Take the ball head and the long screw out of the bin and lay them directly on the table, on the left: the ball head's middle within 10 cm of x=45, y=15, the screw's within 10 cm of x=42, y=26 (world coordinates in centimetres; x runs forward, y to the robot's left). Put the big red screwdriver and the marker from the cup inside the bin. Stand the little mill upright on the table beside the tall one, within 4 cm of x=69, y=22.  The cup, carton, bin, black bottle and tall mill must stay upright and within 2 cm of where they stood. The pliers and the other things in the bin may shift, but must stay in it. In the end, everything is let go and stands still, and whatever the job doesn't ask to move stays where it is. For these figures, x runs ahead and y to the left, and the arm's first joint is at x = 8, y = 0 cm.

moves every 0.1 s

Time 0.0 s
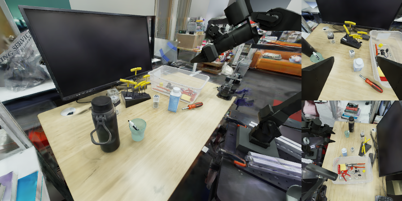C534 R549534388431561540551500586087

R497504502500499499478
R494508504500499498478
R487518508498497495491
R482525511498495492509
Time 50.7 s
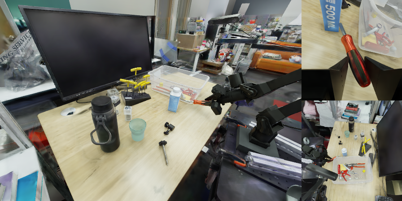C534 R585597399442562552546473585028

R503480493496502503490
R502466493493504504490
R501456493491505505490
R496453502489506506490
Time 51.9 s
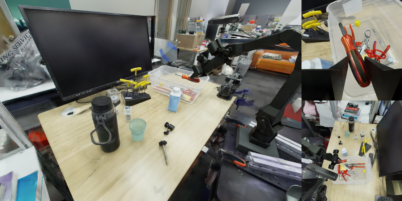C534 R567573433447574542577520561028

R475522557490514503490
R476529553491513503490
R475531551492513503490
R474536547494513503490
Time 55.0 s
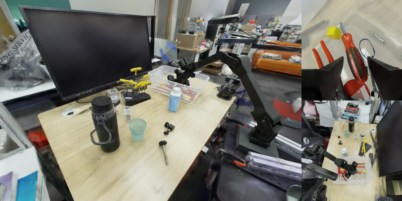C534 R548608467458579545591532527048

R521474488502502498500
R532476493506506494500
R538480499509509491500
R533484500510507490500
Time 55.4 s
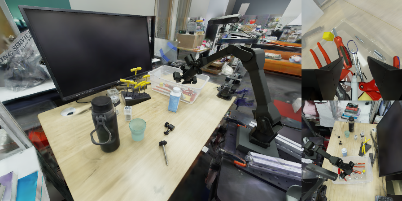C534 R561598465469578555595522522048

R524484498509503490500
R506476491509494492500
R494469484508487493500
R487464482509482494500
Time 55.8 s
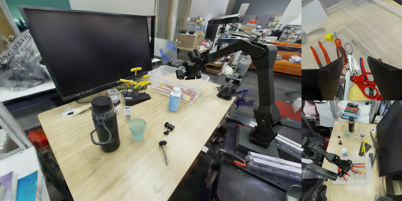C534 R562588461471574561594509534048

R486463483510481494500
R490473488507486496500
R494482492505491497500
R498493497502496498500
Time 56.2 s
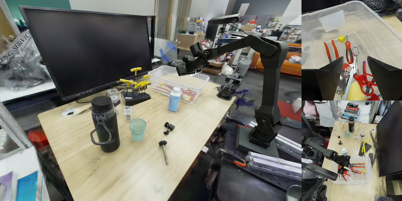C534 R559578457464570561586501551048

R500498499
hold
hold
hold
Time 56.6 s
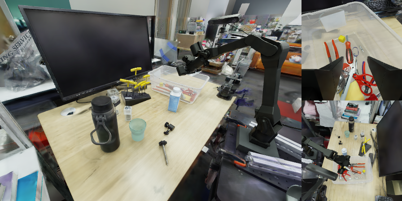C534 R559578457464570561586499552048

hold
hold
hold
hold
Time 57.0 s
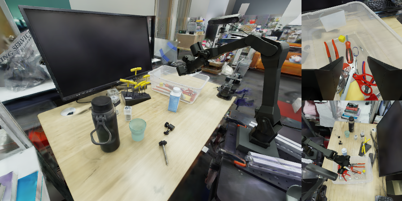C534 R559578456464570561586499552048

hold
hold
hold
hold
